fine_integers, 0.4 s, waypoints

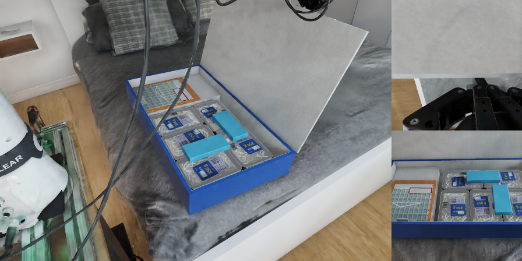R 841 156 399, 30 7 -95, -3 100 6, 0. Camera 216 -453 682, 24 72 -65, 91 -40 -11
84062,15567,39910,-359,28321,947,0

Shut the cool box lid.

83867,15503,39876,-499,28348,916,0
